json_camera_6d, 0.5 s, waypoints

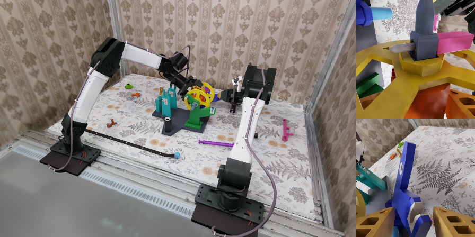R 217 -110 1058, -81 -12 57, 56 8 82, 39. L 95 -101 955, 78 62 -3, 49 -65 -58, 51. Camera 598, 0 -82 -58
{"right": {"position": [0.217, -0.110, 1.058], "rotation": [0.143, -0.990, 0.000, 0.564, 0.081, 0.822], "gripper": 0.039}, "left": {"position": [0.095, -0.101, 0.955], "rotation": [0.380, -0.435, 0.816, 0.492, -0.652, -0.577], "gripper": 0.051}}

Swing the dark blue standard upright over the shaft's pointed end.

{"right": {"position": [0.214, -0.104, 1.065], "rotation": [0.139, -0.990, 0.010, 0.591, 0.091, 0.801], "gripper": 0.039}, "left": {"position": [0.095, -0.100, 0.955], "rotation": [0.381, -0.433, 0.817, 0.492, -0.653, -0.576], "gripper": 0.041}}
